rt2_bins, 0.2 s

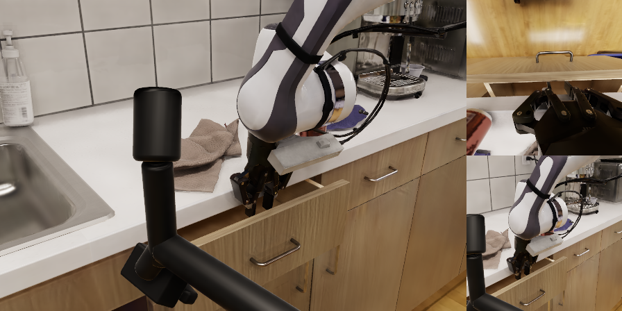R 601 -37 135, 14 0 -99, 1 100 0, 38. Camera 51 455 568, 72 -56 -40, -62 -79 0

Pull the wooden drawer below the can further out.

0 110 128 128 128 128 128 142
